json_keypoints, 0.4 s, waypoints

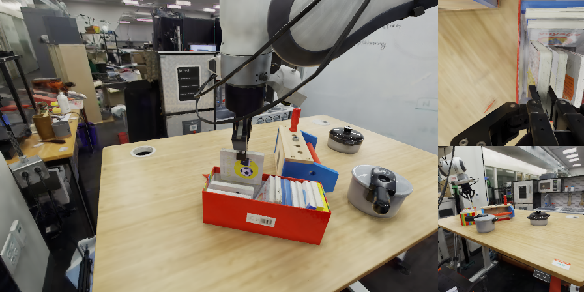R 584 375 164, 9 -12 -99, -72 68 -14, 13. Camera 249 639 392, 77 -46 -45, -51 -86 2
{"arm": {"points": [572.9, 389.0, 282.3, 595.5, 364.0, 166.0, 571.6, 386.4, 161.2]}}

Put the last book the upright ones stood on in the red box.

{"arm": {"points": [580.0, 395.8, 230.7, 599.2, 377.2, 113.3, 584.8, 390.9, 110.5]}}
